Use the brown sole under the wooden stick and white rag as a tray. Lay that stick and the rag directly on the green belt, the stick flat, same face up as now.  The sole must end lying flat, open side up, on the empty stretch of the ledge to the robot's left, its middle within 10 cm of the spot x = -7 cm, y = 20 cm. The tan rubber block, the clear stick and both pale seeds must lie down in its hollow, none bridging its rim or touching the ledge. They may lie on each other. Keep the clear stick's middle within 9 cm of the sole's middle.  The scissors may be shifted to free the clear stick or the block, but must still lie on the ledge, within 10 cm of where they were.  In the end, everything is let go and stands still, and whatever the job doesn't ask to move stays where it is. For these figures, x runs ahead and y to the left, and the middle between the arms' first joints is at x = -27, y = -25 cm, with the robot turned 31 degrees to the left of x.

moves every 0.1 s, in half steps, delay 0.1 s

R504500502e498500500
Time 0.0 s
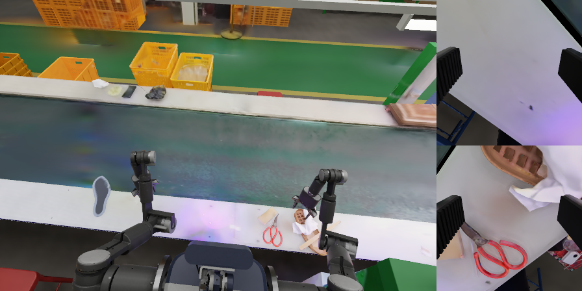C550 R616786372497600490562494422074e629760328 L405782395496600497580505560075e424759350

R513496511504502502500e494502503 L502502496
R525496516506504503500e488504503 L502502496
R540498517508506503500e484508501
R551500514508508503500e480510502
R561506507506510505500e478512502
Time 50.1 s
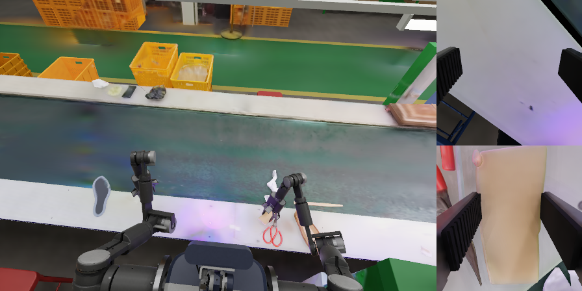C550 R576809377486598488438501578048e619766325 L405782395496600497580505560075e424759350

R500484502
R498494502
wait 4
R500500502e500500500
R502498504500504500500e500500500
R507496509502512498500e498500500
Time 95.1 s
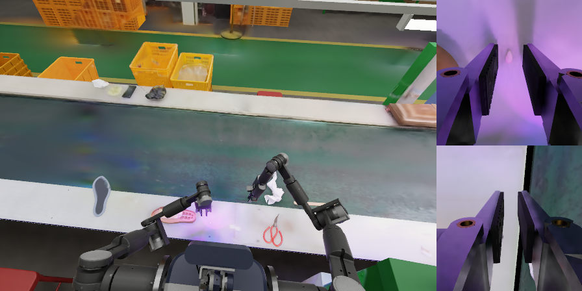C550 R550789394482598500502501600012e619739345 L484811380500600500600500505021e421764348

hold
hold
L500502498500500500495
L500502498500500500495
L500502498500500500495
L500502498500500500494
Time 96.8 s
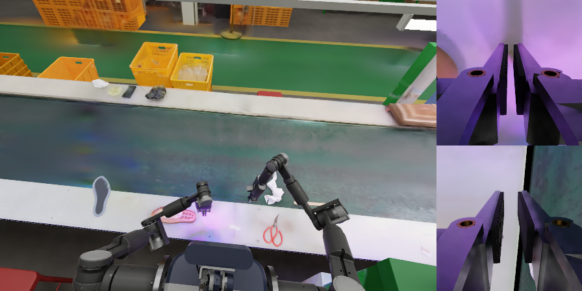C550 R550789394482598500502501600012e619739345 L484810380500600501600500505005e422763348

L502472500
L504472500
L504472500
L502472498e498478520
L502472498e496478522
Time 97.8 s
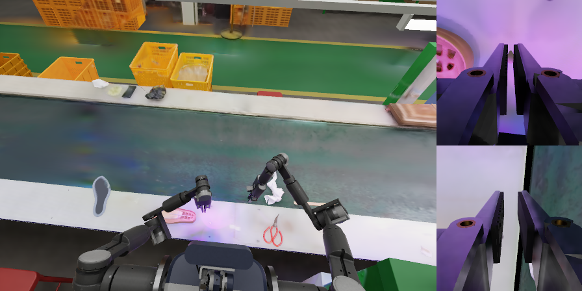C550 R550789394482598500502501600012e619739345 L484798380500600501600500505005e423758353

hold
hold
L455500494491500507500e482498506
L356494480472498520500e447502509
L289478472462498527500e420504509
L326474479470498521500e430502506
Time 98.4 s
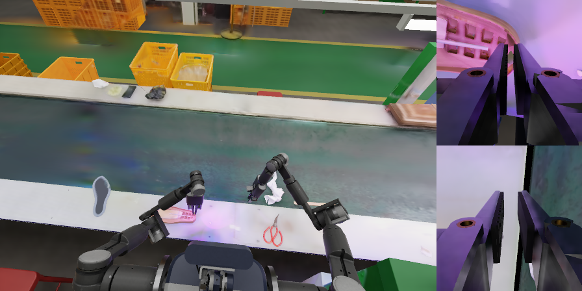C550 R550789394482598500502501600012e619739345 L465796376490599487599511504005e418758353

L421486493487498507500e464500503
L484498499
hold
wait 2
L500518500e499510492
L500554500e502530474
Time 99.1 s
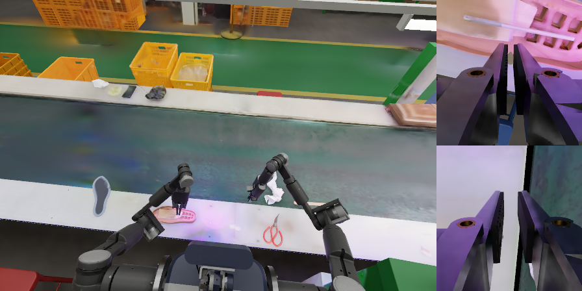C550 R550789394482598500502501600012e619739345 L449794375484596478598517503005e411759354

L500562498e503536468
L499534494e502520482
L500508496
hold
hold
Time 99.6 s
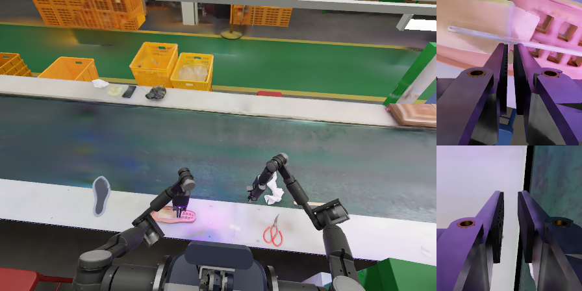C550 R550789394482598500502501600012e619739345 L448803374484596477598518503005e411764350

hold
L502500500500500500518
L500500500500500500518
L500500500500500500514
hold
hold
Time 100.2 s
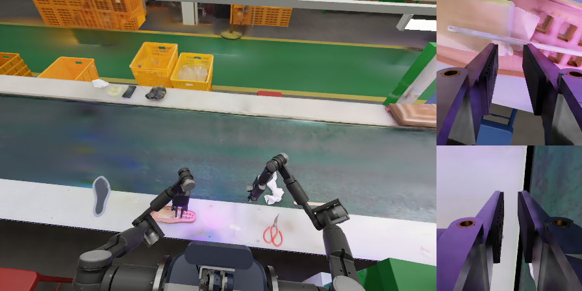C550 R550789394482598500502501600012e619739345 L448803374484596477598517503021e411764350

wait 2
L500490500
L500480500
L502474500
L502474500e490480519
L502474502e484476523
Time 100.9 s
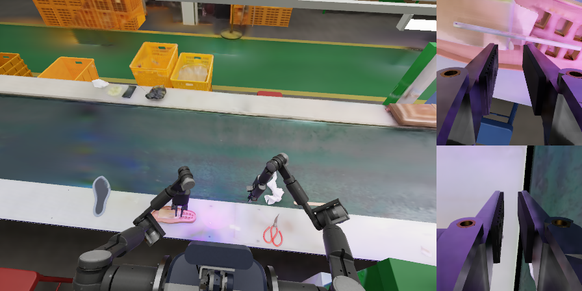C550 R550789394482598500502501600012e619739345 L449798373484596476598517503021e412762351

L494474504
L498474502
L500474502
L502484502e489482515
L502496502e485486513
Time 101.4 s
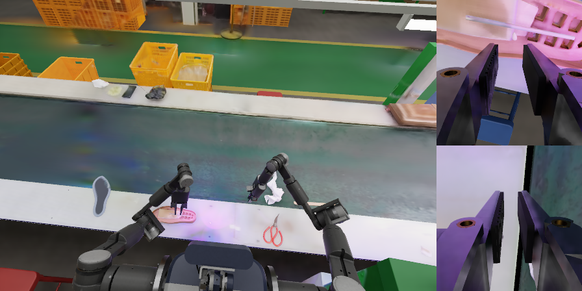C550 R550789394482598500502501600012e619739345 L449793374484596477598517503021e411758354

L496500502
hold
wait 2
L506500499502498502500e502500500
L522504500506492501500e510500499
L542510498510484501500e520502498
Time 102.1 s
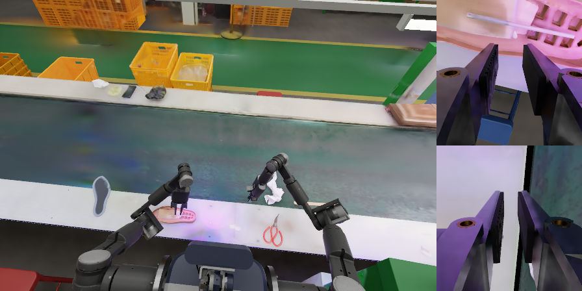C550 R550789394482598500502501600012e619739345 L450793374484596479598518507021e411757356

L562512495512476501500e528502496
L580514491514470499500e536502495
L591514488518468496500e542502492
L597514486518466496500e544502492
L599510482518466494500e545500492
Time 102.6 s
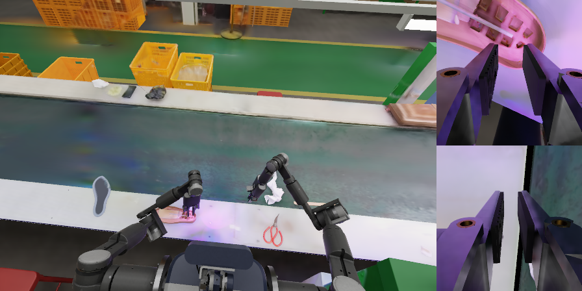C550 R550789394482598500502501600012e619739345 L471796373490599490591513538021e419757355

L595506480515468493500e541500490
L588504478513472491500e537500491
L575502482511476491500e531500491
L557502483507482493500e526500494
L535500489504490496500e516500497
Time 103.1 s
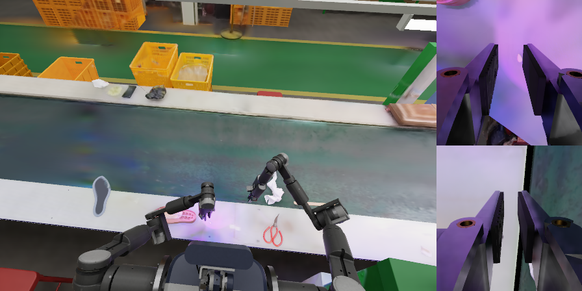C550 R550789394482598500502501600012e619739345 L492797369499600500579501562021e427756353

L514500495e506500497
hold
hold
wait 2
L500508500
L500516498
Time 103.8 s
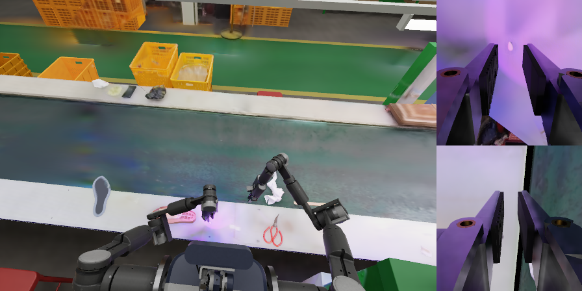C550 R550789394482598500502501600012e619739345 L494797368500600500578500563021e429757353

L500520498
L500522498
L500514500
L500512500
L500514500
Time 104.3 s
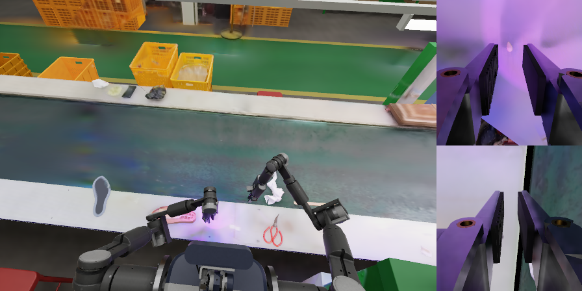C550 R550789394482598500502501600012e619739345 L494802368500600500578500563021e428759351

L498514498e503514486
L498512498e505516484
L502514496
L502514498
L500508500
